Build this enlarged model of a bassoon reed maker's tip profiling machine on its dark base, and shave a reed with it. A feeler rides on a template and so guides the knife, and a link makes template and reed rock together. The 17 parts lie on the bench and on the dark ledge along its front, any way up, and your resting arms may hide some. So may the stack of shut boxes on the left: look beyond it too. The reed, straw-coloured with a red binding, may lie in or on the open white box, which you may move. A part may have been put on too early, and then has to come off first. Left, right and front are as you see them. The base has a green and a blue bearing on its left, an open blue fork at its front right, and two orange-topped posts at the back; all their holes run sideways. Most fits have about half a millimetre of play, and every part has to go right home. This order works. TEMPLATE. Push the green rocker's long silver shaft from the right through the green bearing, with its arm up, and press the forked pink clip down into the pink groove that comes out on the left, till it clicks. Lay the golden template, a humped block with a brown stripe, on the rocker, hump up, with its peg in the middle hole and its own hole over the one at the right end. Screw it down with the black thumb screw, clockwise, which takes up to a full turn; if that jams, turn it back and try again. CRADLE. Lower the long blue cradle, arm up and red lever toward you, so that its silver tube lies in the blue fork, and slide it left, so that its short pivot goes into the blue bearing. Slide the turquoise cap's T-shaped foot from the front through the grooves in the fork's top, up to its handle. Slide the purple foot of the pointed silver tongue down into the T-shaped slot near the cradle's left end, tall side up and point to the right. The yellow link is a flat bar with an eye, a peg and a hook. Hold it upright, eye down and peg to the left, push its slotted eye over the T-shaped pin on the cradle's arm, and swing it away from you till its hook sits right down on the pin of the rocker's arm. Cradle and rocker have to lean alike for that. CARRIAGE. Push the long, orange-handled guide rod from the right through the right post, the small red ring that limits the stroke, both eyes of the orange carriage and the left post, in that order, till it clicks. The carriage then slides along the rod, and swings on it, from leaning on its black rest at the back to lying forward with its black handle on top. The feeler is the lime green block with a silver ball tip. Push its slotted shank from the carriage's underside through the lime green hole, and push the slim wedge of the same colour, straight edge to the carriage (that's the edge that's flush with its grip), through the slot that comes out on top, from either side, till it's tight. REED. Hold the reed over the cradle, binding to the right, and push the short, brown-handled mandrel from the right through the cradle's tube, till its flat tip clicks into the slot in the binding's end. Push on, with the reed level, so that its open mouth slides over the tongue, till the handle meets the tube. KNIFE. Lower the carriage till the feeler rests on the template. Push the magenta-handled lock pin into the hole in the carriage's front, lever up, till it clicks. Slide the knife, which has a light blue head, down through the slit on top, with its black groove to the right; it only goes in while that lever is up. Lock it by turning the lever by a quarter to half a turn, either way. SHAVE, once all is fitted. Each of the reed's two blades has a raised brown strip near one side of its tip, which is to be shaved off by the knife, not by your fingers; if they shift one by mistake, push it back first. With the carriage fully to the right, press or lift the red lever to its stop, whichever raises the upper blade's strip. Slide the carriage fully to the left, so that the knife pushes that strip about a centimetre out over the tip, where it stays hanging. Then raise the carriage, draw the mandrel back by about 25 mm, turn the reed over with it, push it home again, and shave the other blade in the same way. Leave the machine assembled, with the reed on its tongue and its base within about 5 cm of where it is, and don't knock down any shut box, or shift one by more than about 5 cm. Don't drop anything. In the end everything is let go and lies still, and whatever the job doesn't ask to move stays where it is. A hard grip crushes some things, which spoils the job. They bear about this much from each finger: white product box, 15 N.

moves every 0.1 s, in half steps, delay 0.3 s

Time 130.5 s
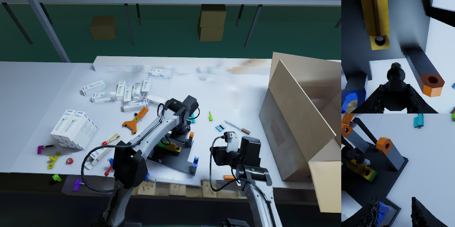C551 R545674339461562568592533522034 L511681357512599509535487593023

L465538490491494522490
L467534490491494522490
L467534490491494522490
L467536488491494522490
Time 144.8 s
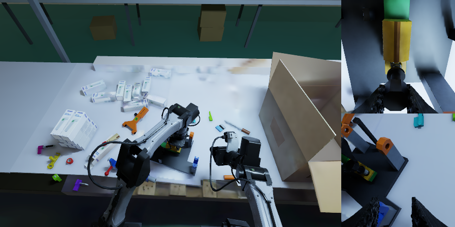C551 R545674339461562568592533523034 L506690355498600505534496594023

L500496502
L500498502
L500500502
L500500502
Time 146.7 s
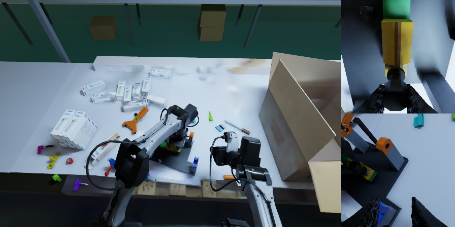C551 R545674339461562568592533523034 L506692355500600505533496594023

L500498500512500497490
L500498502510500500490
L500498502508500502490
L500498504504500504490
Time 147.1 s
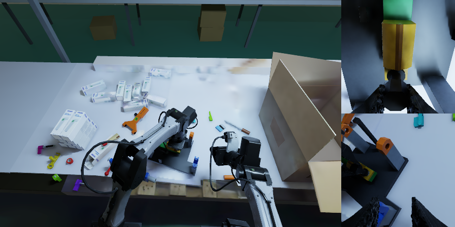C551 R545674339461562568592533523033 L506694354502600508533492594023

hold
hold
hold
hold
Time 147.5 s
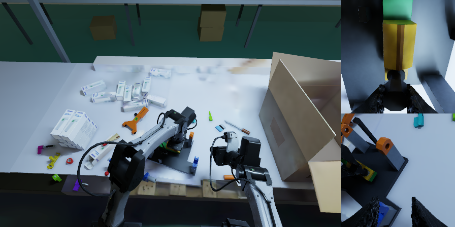C551 R545674339461562568592533523033 L506694354503599510533489594023

hold
hold
hold
hold
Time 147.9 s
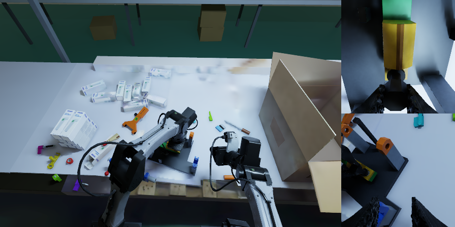C551 R545674339461562568592533523033 L506694354502599511534489594023

hold
hold
hold
L500504500
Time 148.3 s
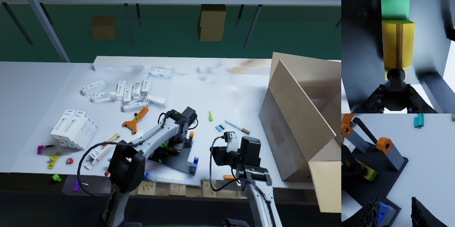C551 R545674339461562568592533523033 L506693354502599512534488593023

L500504500
L500506502496498502490
L502506502492498504490
L502510502488498507490
L500514500486498507490
L500512500488506505490
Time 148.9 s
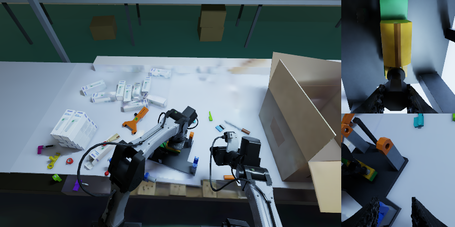C551 R545674339461562568592533523033 L506692355502599512534488593023

L500512500492514502490
L502512498492530502490
L502512496494544502490
L502512496494554504490
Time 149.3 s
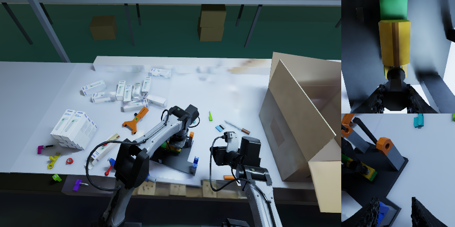C551 R545674339461562568592533523033 L506692355498600508534493594023

L502512496494558504490
L502512496494560504490
L500512496494562504490
L502512496494562504490
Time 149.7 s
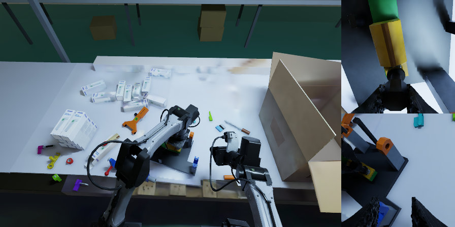C551 R545674339461562568592533523033 L507692355498600507550495586023

L502512496494562504490
L502512496494562504490
L500512498494562504490
L500512498494562504490
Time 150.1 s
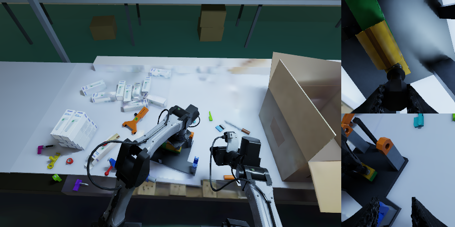C551 R545674339461562568592533523033 L507692355498600507572497570023

L502512496494564504490
L502512496494564504490
L502512496494564504490
L500512496494562504490
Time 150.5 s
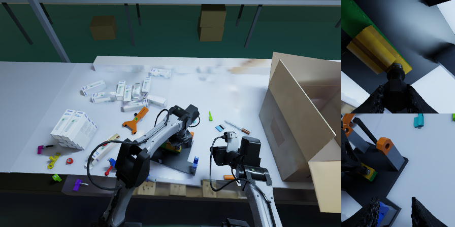C551 R545674339461562568592533523033 L507692355497600507588499547023

L502512498494562504490
L500512498494562504490
L500512498494564504490
L500512496494564504490
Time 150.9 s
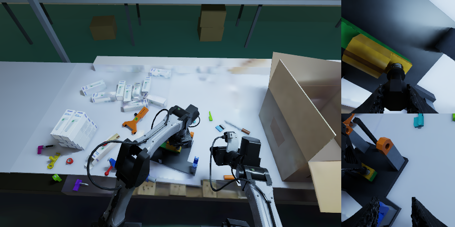C551 R545674339461562568592533523033 L507692355497600507598501521023

L500512498494562504490
L500512498494562506490
L500512498494562506490
L500512498494562506490
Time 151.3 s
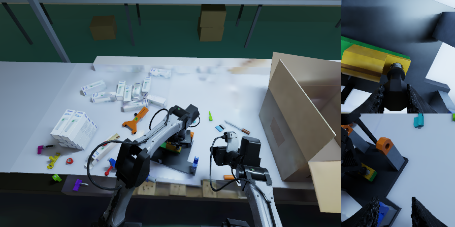C551 R545674339461562568592533523033 L508692355497600507600503492023

L498512496494562506490
L498512496494562506490
L498512496494562506490
L498512496494546504490
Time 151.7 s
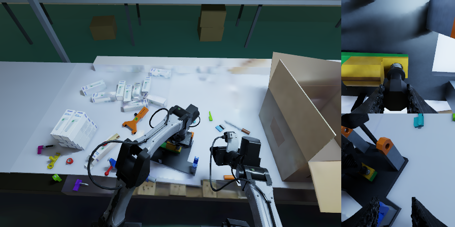C551 R545674339461562568592533523033 L508692355497600507594505465023

L498512496494530502490
L498512496496518502490
L498512496496512500490
L498512496496508500490
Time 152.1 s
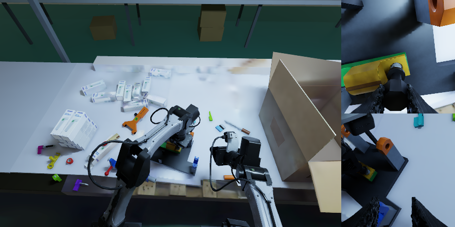C551 R545674339461562568592533523033 L508692355497600508582507444023

L498512496496506500490
L498512496496504500490
L498510496
L498510496
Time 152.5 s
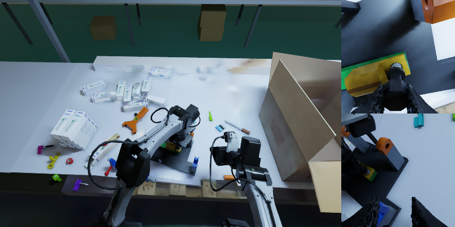C551 R545674339461562568592533523033 L508692354497600508579507439023

L498510496
L498510496
L498510496
L498510496
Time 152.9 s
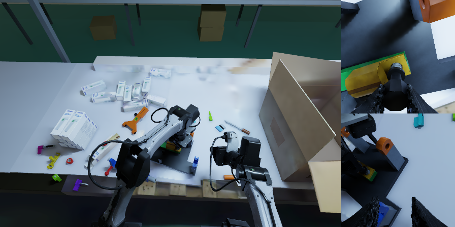C551 R545674339461562568592533523033 L508692354497600508578507438023

L498510496496514502490
L498510496496530502490
L498510496494544504490
L498510496494552504490
L498510496496554504490
L498510496496556506490
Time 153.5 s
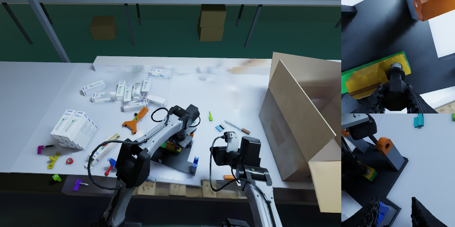C551 R545674339461562568592533523033 L508692354497600508573508432023

L498510498496556506490
L498510498496558506490
L498510498496558506490
L498510498496558506490
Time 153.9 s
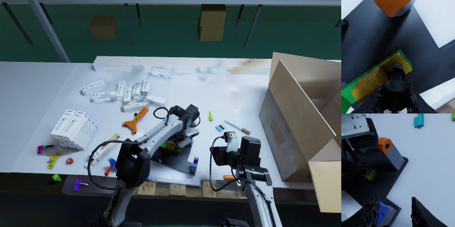C551 R545674339461562568592533523033 L508692354497600508553508415023

L498510498496558506490
L498510498496558506490
L498510498496558506490
L498510498496558506490
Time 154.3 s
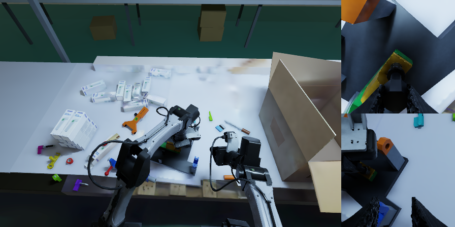C551 R545674339461562568592533523033 L508692354497600508527508404023

L496510498496558506490
L496510498496558506490
L498510498496558506490
L498510498496558506490
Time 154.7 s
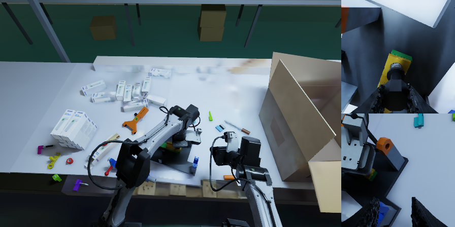C551 R545674339461562568592533523033 L508692353498600508499508400023

L498510498496558506490
L498510500496558506490
L498508500498558506490
L498508500498558506490
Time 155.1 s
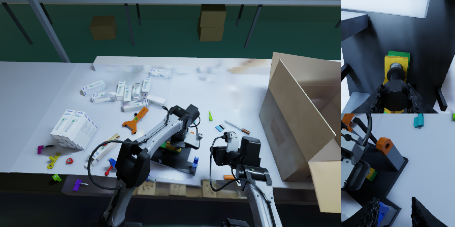C551 R545674339461562568592533523033 L508693353498600508472507404023

L498508500498558506490
L498508502498558506490
L498508502498558506490
L498508502498558506490
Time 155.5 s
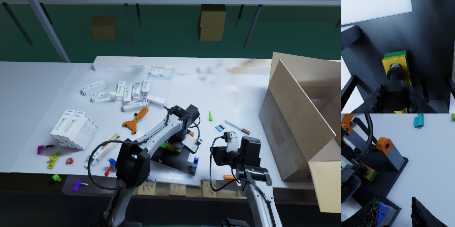C551 R545674339461562568592533523033 L507693353498600508446505416023

L498506504498556506490
L498504504500554506490
L498500504500546504490
L498498504500538504490
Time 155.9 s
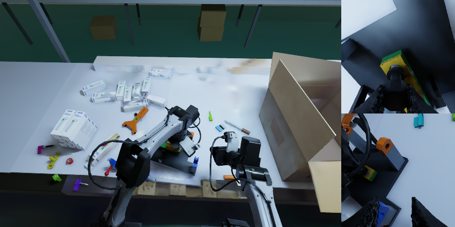C551 R545674339461562568592533523033 L507693353498600507425503434023

L498496504500524502490
L498496504502514502490
L498496504502506500490
L498496504
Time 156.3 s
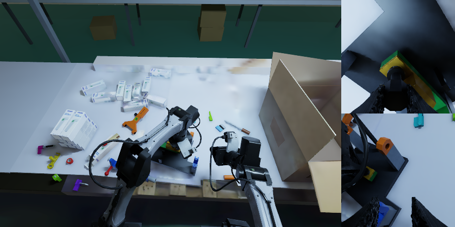C551 R545674339461562568592533523033 L507694353498600507412502453023

L498496504
L498496504
L498496504
L498496504
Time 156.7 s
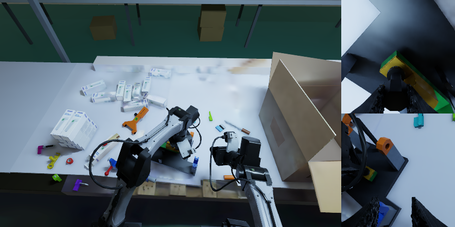C551 R545674339461562568592533523033 L507694353498600507410501457023

L498496504
L498496502
L498496502
L498496502
L498496502
L500496500506500498490
L500498498510500496490
L502498498512500495490
L502498498514500495490
L504500498514500495490
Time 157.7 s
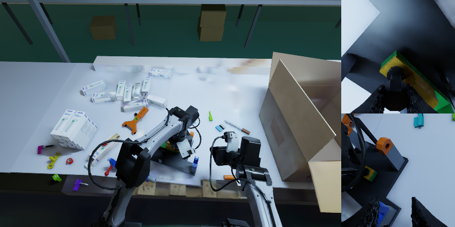C551 R545674339461562568592533523033 L507694353499600508410502457023

L504500496516502497490
L506500498512502499490
L506500500508500502490
L506500500
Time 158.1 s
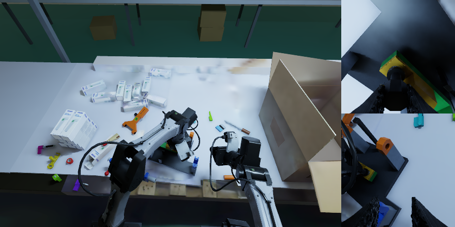C551 R545674339461562568592533523033 L506694352503599513410509457023

L506500498
L504500498
hold
hold
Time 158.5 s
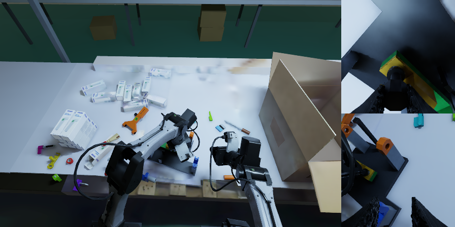C551 R545674339461562568592533523033 L506694352504599516410510458023

hold
hold
hold
hold
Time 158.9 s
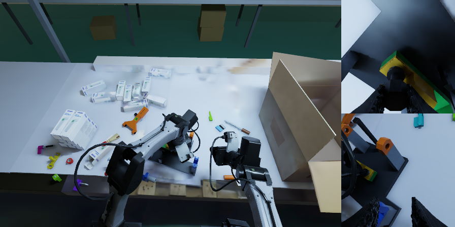C551 R545674339461562568592533523033 L506694351503599517410510458023

L502500500500500500521
L502500500500502500521
L502500500500502500518
L504500496
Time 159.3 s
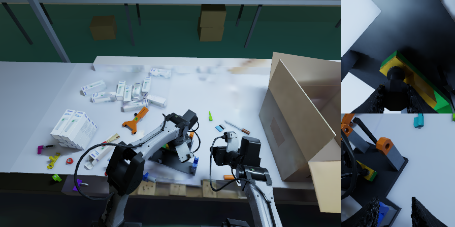C551 R545674339461562568592533523033 L506694352502598517410510457024

L504500494
L504502496
L502502496
L502500496494502498500
